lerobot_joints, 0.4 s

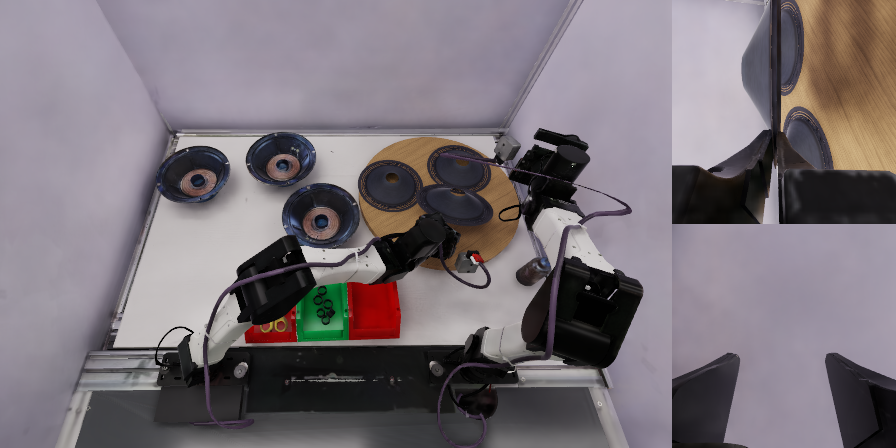R joints -22 84 56 15 1 -88, 425 -514 272, 90 -38 -23, 20 -12 97, 70. L joints -67 132 95 18 -16 70, 326 -250 144, 62 -72 -31, -38 7 -92, 2. Camera -112 10 856, 51 -1 -86, -1 -100 0
{"right_j1.pos": -21.5, "right_j2.pos": 83.8, "right_j3.pos": 55.7, "right_j4.pos": 14.7, "right_j5.pos": 1.4, "right_j6.pos": -87.8, "right_grip.pos": 80, "left_j1.pos": -66.7, "left_j2.pos": 131.7, "left_j3.pos": 94.9, "left_j4.pos": 17.8, "left_j5.pos": -16.4, "left_j6.pos": 70.1, "left_grip.pos": 2}

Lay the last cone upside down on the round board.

{"right_j1.pos": -21.5, "right_j2.pos": 83.8, "right_j3.pos": 55.7, "right_j4.pos": 14.7, "right_j5.pos": 1.4, "right_j6.pos": -87.8, "right_grip.pos": 81, "left_j1.pos": -70.1, "left_j2.pos": 136.8, "left_j3.pos": 100.0, "left_j4.pos": 19.0, "left_j5.pos": -19.0, "left_j6.pos": 79.5, "left_grip.pos": 0}
